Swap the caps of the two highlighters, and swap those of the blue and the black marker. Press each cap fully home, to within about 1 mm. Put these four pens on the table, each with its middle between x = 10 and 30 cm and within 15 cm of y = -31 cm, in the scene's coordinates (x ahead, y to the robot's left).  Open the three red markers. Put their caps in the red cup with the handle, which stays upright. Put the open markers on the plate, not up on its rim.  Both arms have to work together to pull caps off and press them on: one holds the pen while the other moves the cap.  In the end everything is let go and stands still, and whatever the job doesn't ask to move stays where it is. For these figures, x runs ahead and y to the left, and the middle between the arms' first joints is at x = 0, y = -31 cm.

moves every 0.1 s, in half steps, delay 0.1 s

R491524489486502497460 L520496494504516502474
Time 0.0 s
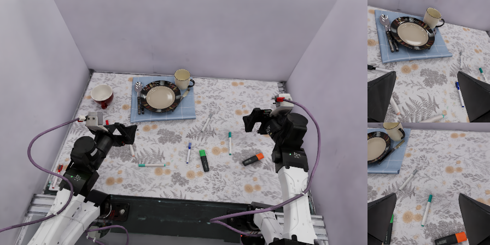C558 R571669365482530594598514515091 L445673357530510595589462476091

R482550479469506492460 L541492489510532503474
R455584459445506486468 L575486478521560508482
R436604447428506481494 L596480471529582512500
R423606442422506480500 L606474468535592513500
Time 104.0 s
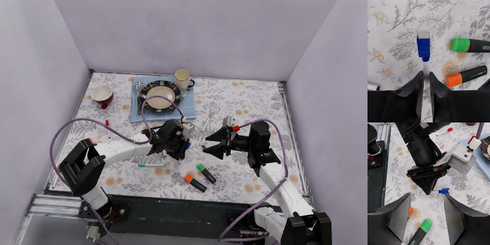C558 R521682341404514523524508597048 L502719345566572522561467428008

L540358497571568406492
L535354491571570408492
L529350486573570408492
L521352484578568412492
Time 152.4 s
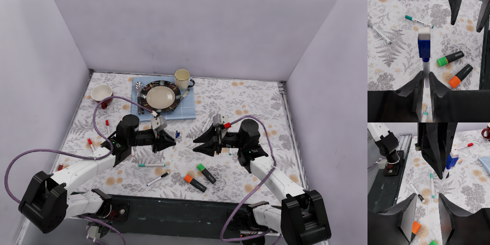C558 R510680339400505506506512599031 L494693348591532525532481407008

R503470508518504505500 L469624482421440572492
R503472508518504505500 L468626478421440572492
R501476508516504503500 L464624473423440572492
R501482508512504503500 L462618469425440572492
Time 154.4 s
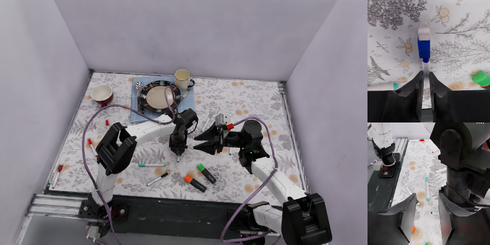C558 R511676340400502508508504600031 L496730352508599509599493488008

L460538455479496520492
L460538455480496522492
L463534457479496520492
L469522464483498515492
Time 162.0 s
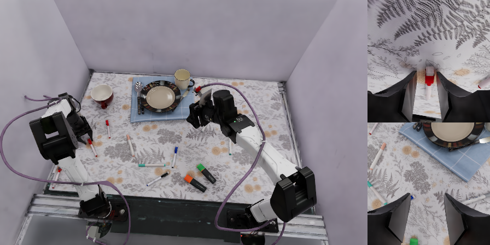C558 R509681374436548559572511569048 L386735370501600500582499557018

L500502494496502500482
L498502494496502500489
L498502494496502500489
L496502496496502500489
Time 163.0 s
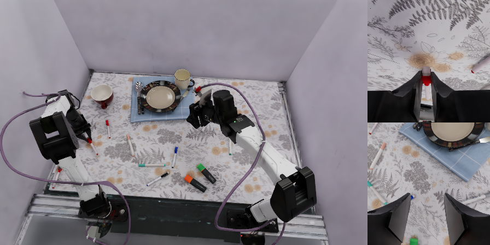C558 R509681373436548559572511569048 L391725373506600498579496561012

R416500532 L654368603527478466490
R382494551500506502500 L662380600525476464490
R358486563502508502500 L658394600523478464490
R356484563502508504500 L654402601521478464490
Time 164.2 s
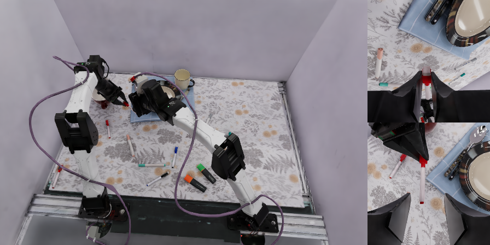C558 R449688390434548557569510572048 L433701402530593521563464569012

R498536506498506500500 L515470513510502493490
R503526508500506502500 L515470513510502493490
R499508508502506504500 L513474511508502493490
R499498508504504506500 L511480507506502496490
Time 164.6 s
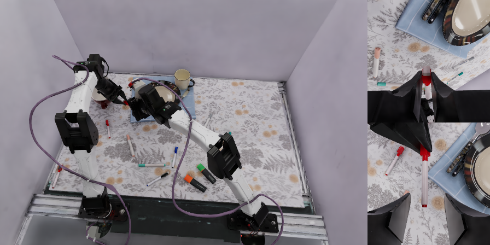C558 R450697389437553557570509570048 L435698403532592524563461567012

R497484508505504508500 L506490504
R497480508505504508500
R497474508505504508500 L500504498
R497474508505504508500 L498504498
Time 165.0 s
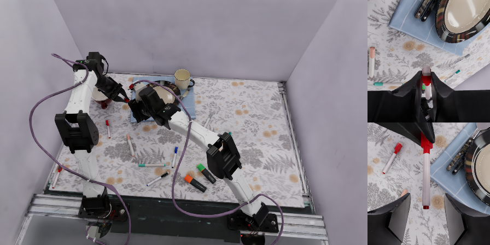C558 R449698390437553557571509570048 L435696403533591525563459567012

R497474508505504508500 L498504500
R496474506504504506500
R496476506504502506500
R498478504504502504500
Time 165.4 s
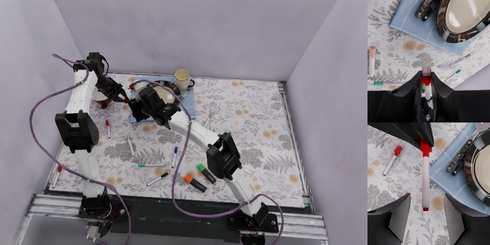C558 R449697390437552558571510569048 L435697403533591524563460567012

R498478502
R498480502
R498482500
R498484500
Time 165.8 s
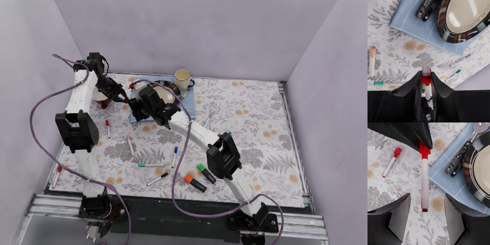C558 R449697391437551559572510569048 L435697403533591524563460567012

R498484500
R498484500
R500488500
R500492500
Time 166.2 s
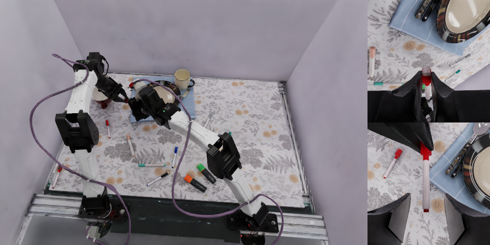C558 R449695391436550559572510569048 L435697403533591524563460567012

R502496498
hold
hold
hold
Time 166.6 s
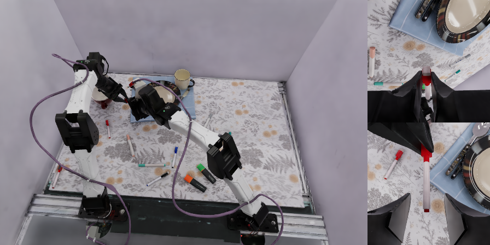C558 R449694391436549559572510569048 L435697403533591524563460567012

R502504500
R500508500
R500508500
R500508500
R502500498498500500487
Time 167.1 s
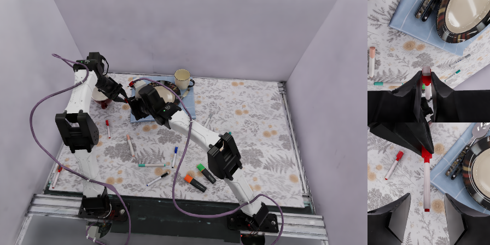C558 R449694391436549559572510569047 L435697403533591524563460567012

R502494496498500500487
R502494498498500500482
R502494498498500500490
R502494498498500500493
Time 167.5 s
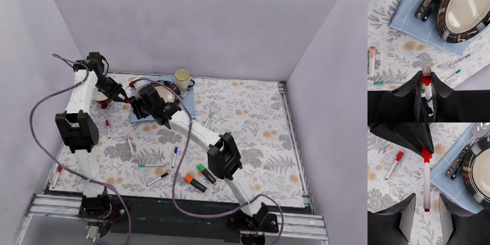C558 R449694391436549559572510569027 L435697403533591524563460567012

R502494498
R502496496
R502498496
R502502496498500498473
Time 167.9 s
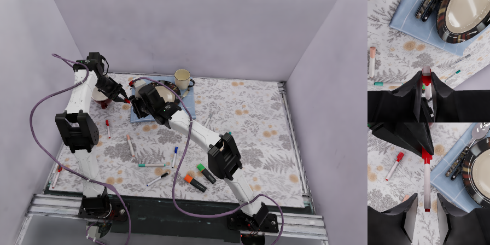C558 R449693391436549559572510569027 L435697403533591524563460567012

R502502498498500498473
R500500498500500500485
R502500500500500500492
R500500502500500500492
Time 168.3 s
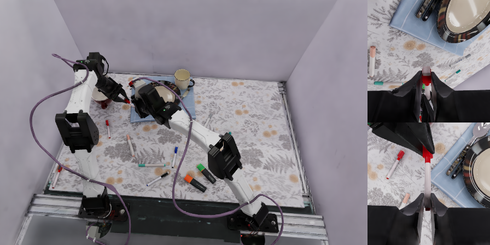C558 R449693390436550559571510569008 L435697403533591524562460567012

R500500502500500500492
R506508496498500496492 L485502517508498505490
R511518489493498492492 L470504532515494511490
R515524485489498489492 L459504547519492515490
R518532479487498487492 L454504558525490518490
R522536476485498485492 L447504566528490520490
R524542474485498483492 L440504575532488522490
R524544472483498481492 L439504573532488520490
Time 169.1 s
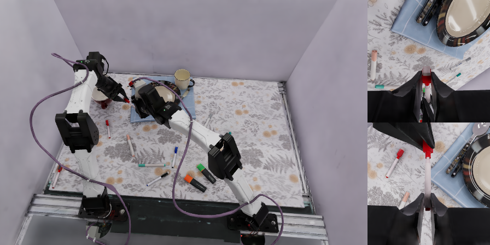C558 R451695388438554557572510569008 L431697409525591532563459566012

R518540477487498485492 L452504556523490514490
R524522496491498489492 L453496536515500515490
R531502514498500494492 L447486520509508517490
R539510569508506499492 L416480532515526537490
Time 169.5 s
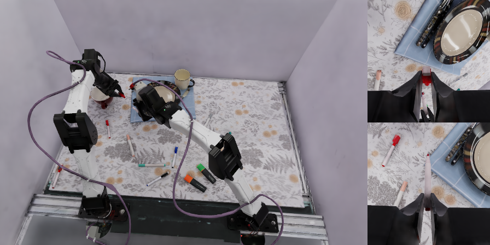C558 R453697387441559555573509568008 L426696414519590540565458563012

R545518617520512504492 L387480541520540555490
R552544656527516506492 L375498548523548564490
R549576675529520506492 L373516548519550569490
R539622666524518502492 L382536561523548570490
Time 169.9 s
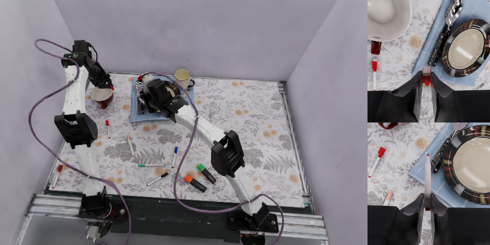C558 R461695404443550565578507563008 L411692422506587549584468545012

R534650652520518498492 L388538587536546571490
R525650618518516497492 L418572577533542564490
R521632595518514499492 L444586558530538556490
R515610561514508499492 L463568547529526540490
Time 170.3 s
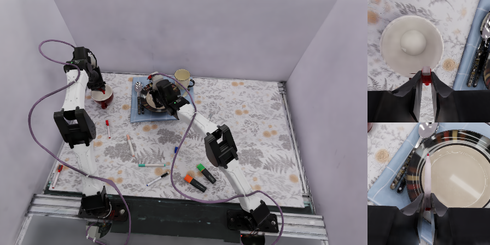C558 R466716421449548572583503556008 L400711427495586551597491524012

R509594539512506499492 L472542554532518528490
R510586525508504497492 L478520554529510518490
R513594515502504494492 L483518545525506512490
R515596511497502492492 L488518533517502509490
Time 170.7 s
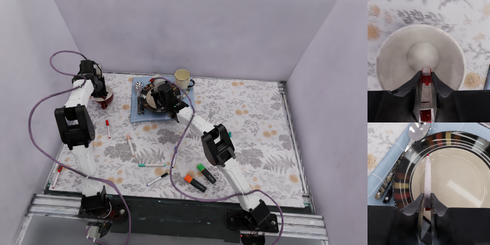C558 R465719425449541575583502555008 L397721431491581558599498517012

R517596509495502490492 L492524523510502505490
R519592507495502490492 L493522515506500504490
R519586507495502490492 L493526509
R519582507495502490492 L496528504
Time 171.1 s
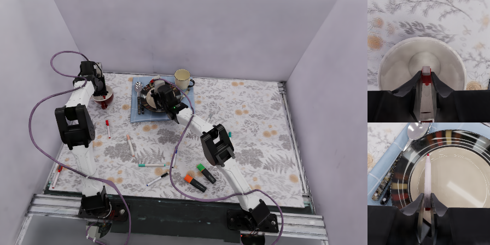C558 R465720425449541575583502555008 L396721433491578561599499517012

R519580507495502490492 L496528502
R519582507495502490492 L496526502
R519580507495502490492 L496526502
R518576505495502490492 L496526502
